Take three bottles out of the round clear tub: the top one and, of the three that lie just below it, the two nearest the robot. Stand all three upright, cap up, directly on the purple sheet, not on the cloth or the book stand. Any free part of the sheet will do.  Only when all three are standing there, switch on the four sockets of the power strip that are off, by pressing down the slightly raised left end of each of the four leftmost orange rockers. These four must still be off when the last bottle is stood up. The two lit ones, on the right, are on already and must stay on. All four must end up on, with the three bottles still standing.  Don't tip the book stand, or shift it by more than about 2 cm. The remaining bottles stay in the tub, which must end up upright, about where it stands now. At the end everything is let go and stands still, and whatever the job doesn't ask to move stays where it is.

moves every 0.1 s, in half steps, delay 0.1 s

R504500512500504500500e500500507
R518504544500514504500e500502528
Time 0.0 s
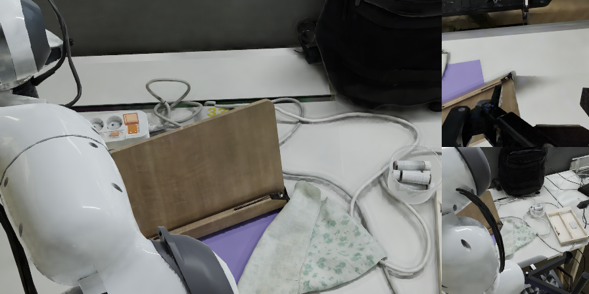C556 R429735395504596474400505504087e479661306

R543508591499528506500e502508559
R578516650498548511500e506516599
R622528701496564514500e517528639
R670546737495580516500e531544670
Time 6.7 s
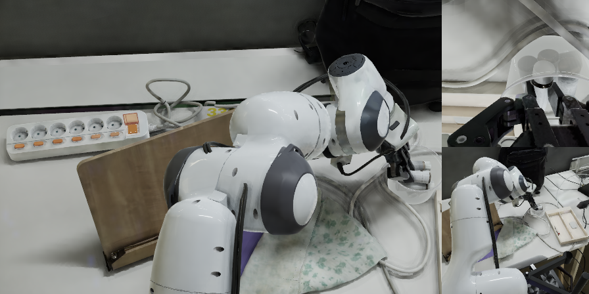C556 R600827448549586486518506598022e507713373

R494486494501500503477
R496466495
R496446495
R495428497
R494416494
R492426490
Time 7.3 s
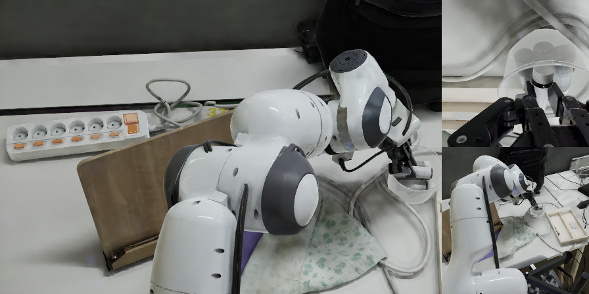C556 R601822449549586488518504598022e507711372

R490438485495500504490
R491458483493500503490
R490474482493500503490
R490482485493500503490
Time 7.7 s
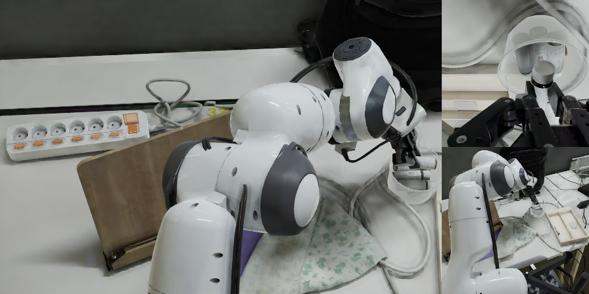C556 R601816450549587489518503598022e507707371

R490484485493500503490
R489484487495500501490
R491482488
R490482489
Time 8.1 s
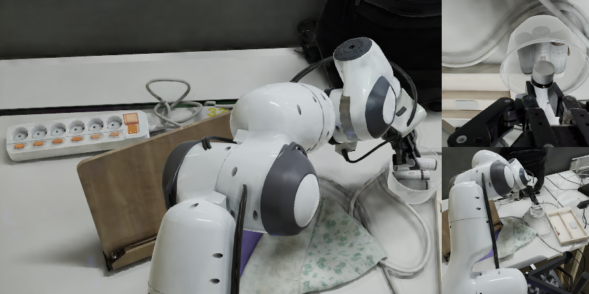C556 R601816449548587488518504598022e507706371

R492486493
R494490494
R498496496
hold
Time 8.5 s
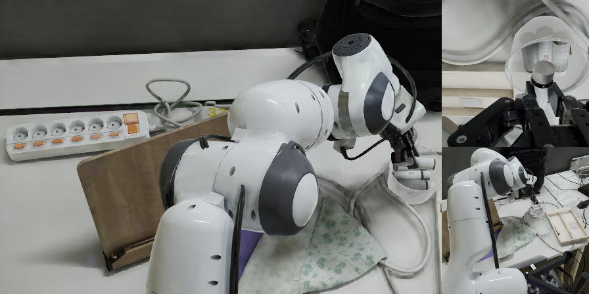C556 R599813448547587486518505598022e506704370

R505502499
R507502500
R506500501
R504502505
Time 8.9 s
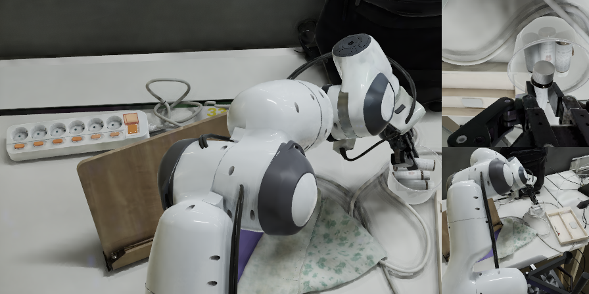C556 R599813447547587486518506598022e506704370

R502502504
R501502505
R502502504
R502504504
R502504504
R492502498501500505490
R482502491502500513490
R456500476503500525490
R431498463505500538490
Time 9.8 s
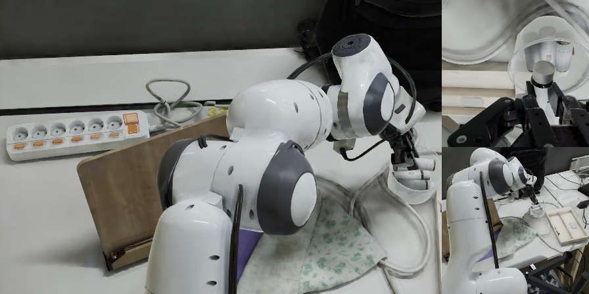C556 R599814447547587486518506598022e506703369

R412490452508500549490
R402482446509498552490
R397476443509498555490
R392474442509498555490
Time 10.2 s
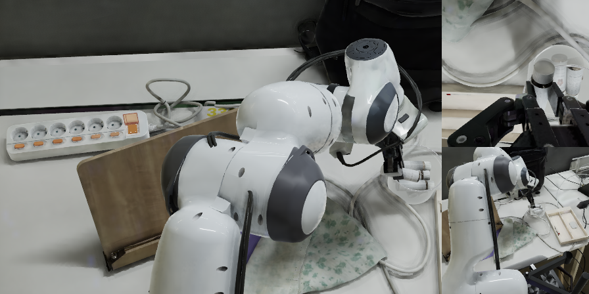C556 R590815442530595488516508598022e508697365

R391474441509498555490
R390476443509498555490
R391476444510498553490
R395476446509498552490
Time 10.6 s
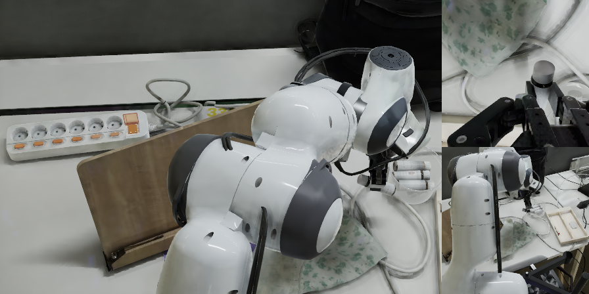C556 R576814434506599491513508599022e511689357

R396476447509500552490
R397476450509500552490
R398478453511500551490
R398480455511500551490
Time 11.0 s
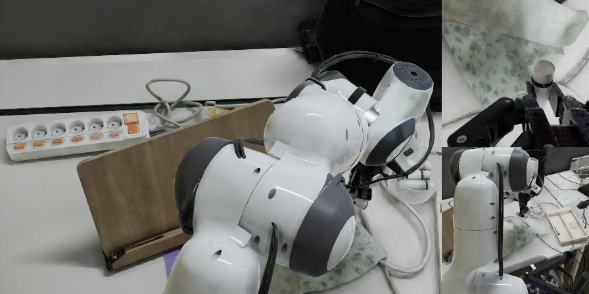C556 R563813427482598493510509599022e514684351

R397482457511500551490
R398484460511500551490
R401486464510500550490
R401486466510500550490
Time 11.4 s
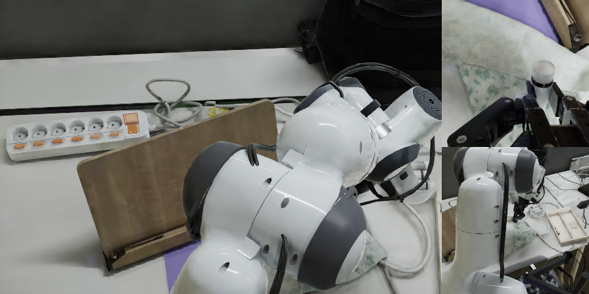C556 R549814420458591495507508599022e516682347

R403488472510502550490
R403490475512502549490
R405496480512502549490
R406502481510502550490
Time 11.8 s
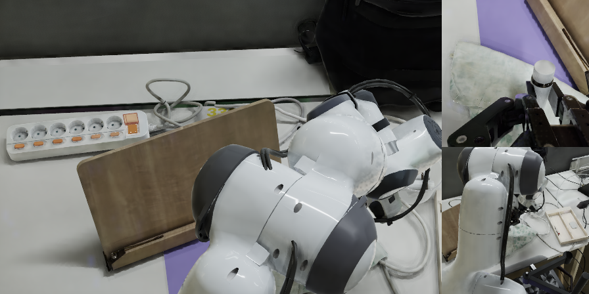C556 R534814414438579497504507600022e519682346

R407506484510502550490
R409508488510502550490
R411508489510504550490
R413508490509504552490
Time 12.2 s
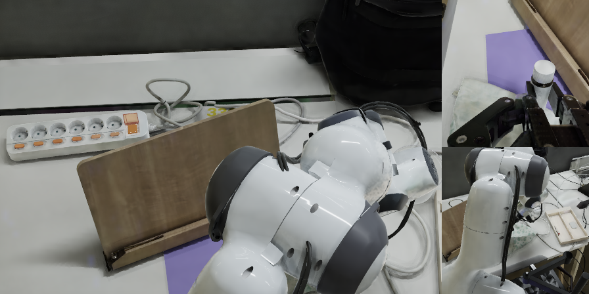C556 R520816409422562498501504600022e523685347

R426516495508504545490
R438524498509504540490
R461534507507506527490
R480534514505506519490
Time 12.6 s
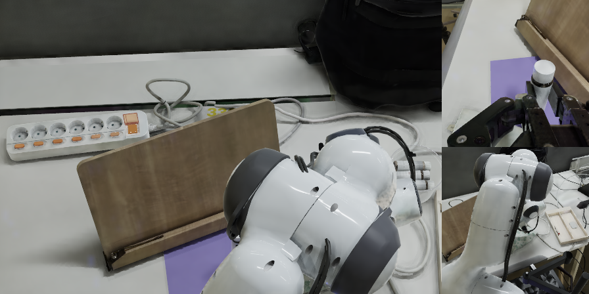C556 R508821405411546498499503600022e528692350

R497526521504506512490
R505520526505506508490
R509516528506506506490
R509514528506508506490
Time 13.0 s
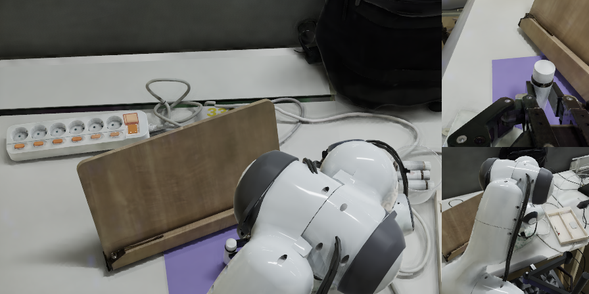C556 R506827404409542498499502600022e531697352

R507510527504508505490
R508510526504508505490
R508512526504508505490
R508510526505508503490
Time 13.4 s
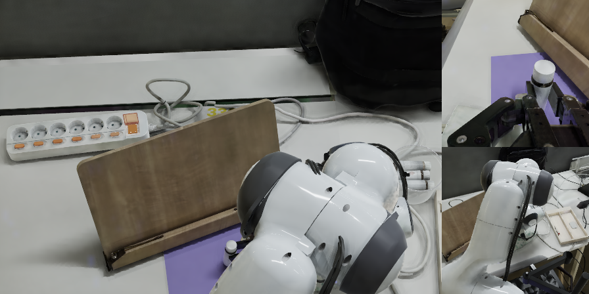C556 R506829404409541498499502600022e532699353

R508510526503508502490
R507510527503508502490
R507508527503506502490
R507508527503506502490
R508508526503508502490
R508508526503508502490
R508508526503508502490
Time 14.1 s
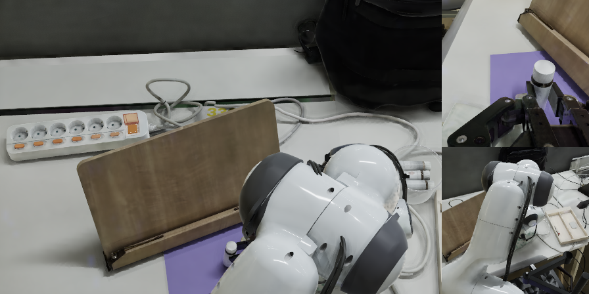C556 R506830405408540499499502600022e533700353

R507508523503506502490
R507508516
R505508510
R503508507
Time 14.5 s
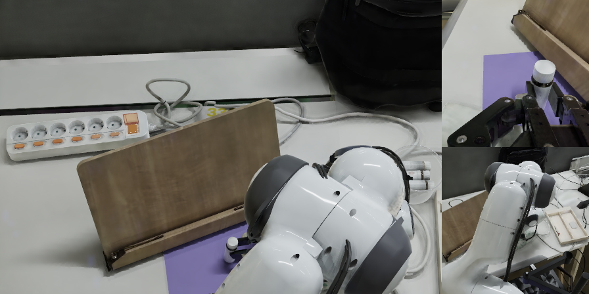C556 R506830407408538501502500600022e534702353

R502508504
R502508504
R502508501
R502508501
R502508501
R502508501
R502508501
R503508499
R503508499
R503508499
R503504499499500497521
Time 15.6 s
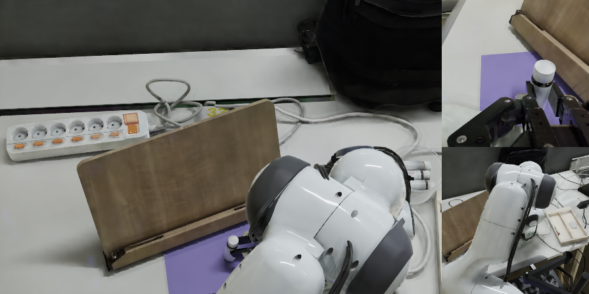C556 R506830408408538502502500600022e534702353

R503502499499500497521
R503502499499500497521
R498496496498500499514
R506482494498498499505
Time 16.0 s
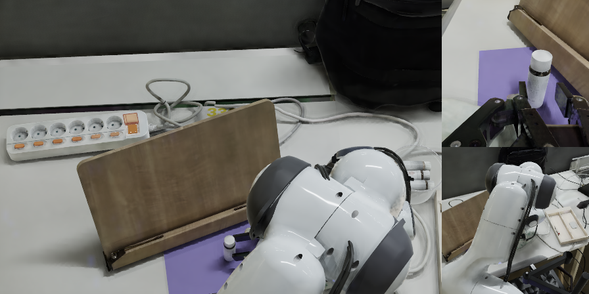C556 R507832408408539503503500600040e535703353

R514470492
R535454493
R550438490499494497500
R559426487500482488460
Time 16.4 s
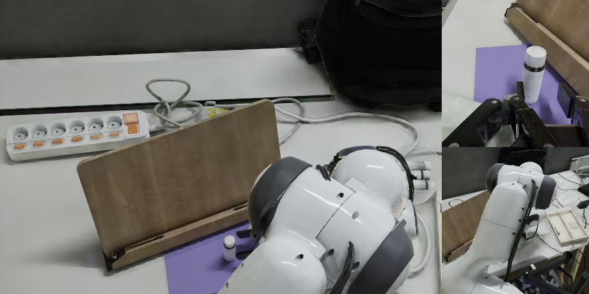C556 R510831410409540504503498600043e535703353

R562420486501470479460
R553420490502460473460
R544424493501456468469
R536430494499454467479
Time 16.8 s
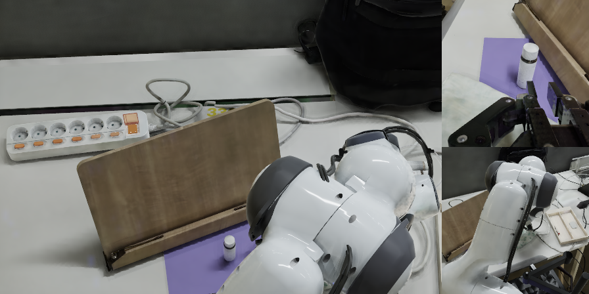C556 R520824411413549496492493599016e534699351

R533434492500454465489
R536438491500454465500
R539440489502454466500
R546444490503452467500
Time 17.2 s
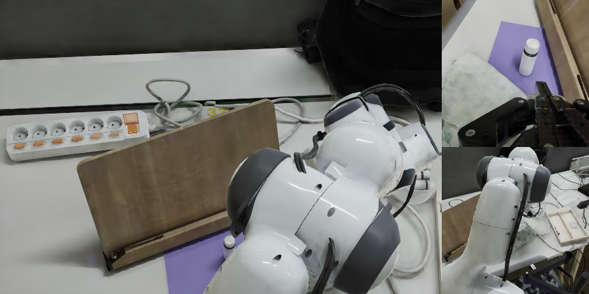C556 R525818414425563481469492595000e528694352

R547446491507450469500
R549448492508450472500
R551450493511448474500
R552454494512448477500
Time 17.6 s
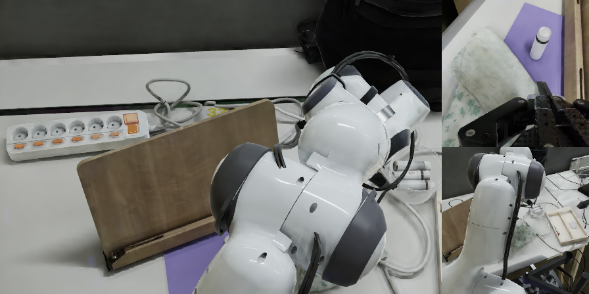C556 R532813416441575470448493585000e523691353

R555458498513446478500
R556462501514446480500
R556466503516446481500
R557470506516446484500
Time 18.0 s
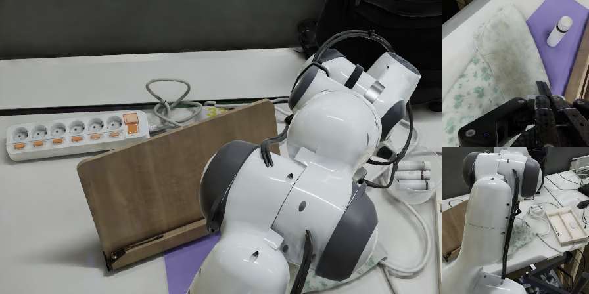C556 R539809419456583464428492569000e521690353

R556472508517446487500
R556472508517444487500
R555472510516444489500
R554470511516444489500
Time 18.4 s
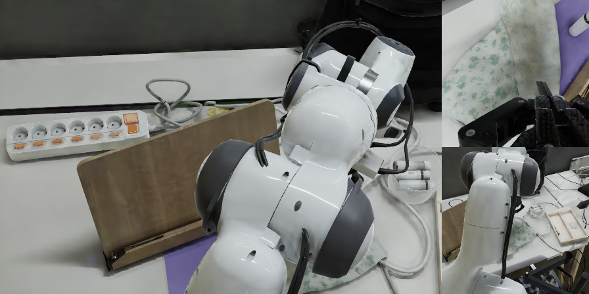C556 R548808423470588464413490548000e520690354

R553468513516444489500
R551470512518444490500
R551470512518444490500
R549472511517444491500
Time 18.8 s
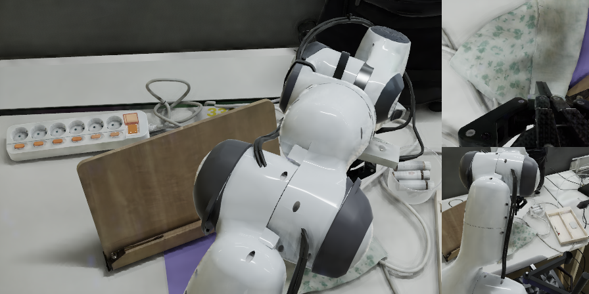C556 R556807427483593467403490522000e519689353

R549472508517444491500
R548474505516444493500
R546476504516444496500
R544480501515444498500
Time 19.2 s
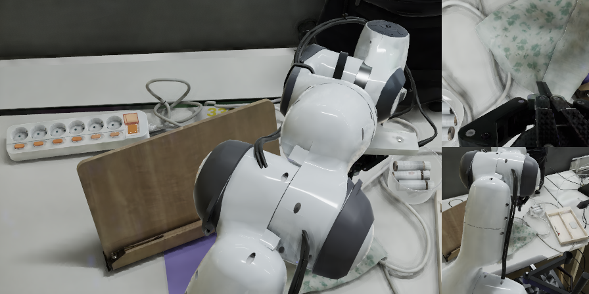C556 R563806432493596474400492495000e520689353

R542482500515444498500
R539484500514444499500
R538486502514444499500
R536490503513444501500
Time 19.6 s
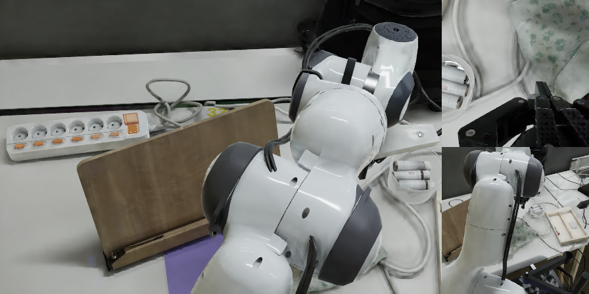C556 R570806436498598483405493469000e522689351

R535494504512442503500
R534498506511442504500
R536504510510442506500
R536508514510442506500
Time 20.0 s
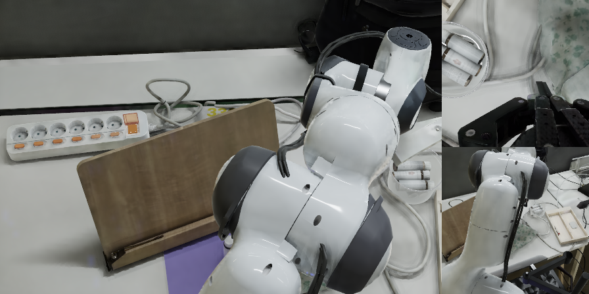C556 R576807438499600490417494444000e525689349

R537510520509442508500
R538512523509442508500
R537514524508444510500
R536514526508444510500
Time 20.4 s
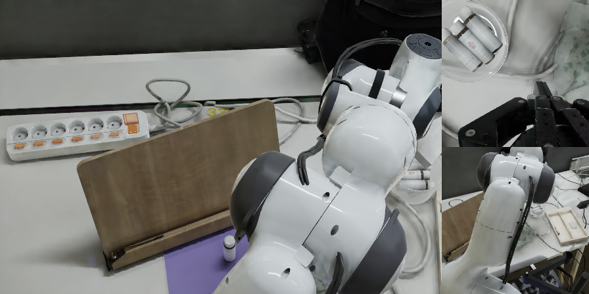C556 R581809441496600496436494424000e530693349

R536514526508444510500
R534514525507442511500
R533512522504442512500
R532510521504444512500
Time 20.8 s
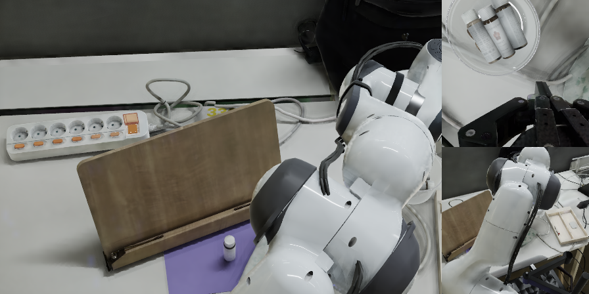C556 R586812445491600500458497409000e536700350

R530510520504450509500
R525508517502458508500
R521504512500462507500
R517502510501466505500
